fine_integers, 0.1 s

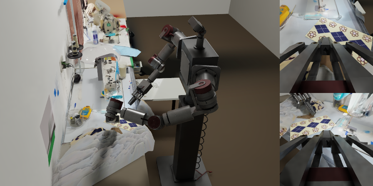R 389 -60 66, 70 44 -57, 53 -85 0, 0. L 511 110 40, -5 -70 -71, -100 6 1, 0. Camera 481 1561 1263, -8 -82 -56, -100 10 0
38933,-6045,6562,-24747,-7121,-13027,0,51053,10960,3980,17096,-18002,6875,0

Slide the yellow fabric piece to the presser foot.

38933,-6045,6562,-24747,-7121,-13027,0,50913,10749,4110,16979,-18024,6877,0
